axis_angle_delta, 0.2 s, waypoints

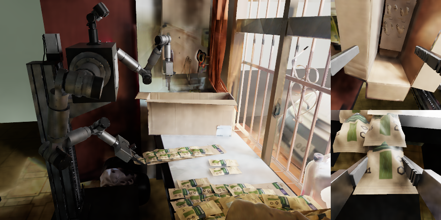R 190 -20 14, 71 9 -70, 12 -99 -1, 48. L 397 405 312, 1 -1 -100, -1 -100 1, 92. Camera 167 -1147 717, 13 93 -34, 99 -14 0

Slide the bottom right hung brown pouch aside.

right position: 0.3 -3.1 0.0; rotation: -0.02 -0.01 1.00 5.6; gripper: 4.1
left rotation: -0.52 0.22 -0.82 0.1
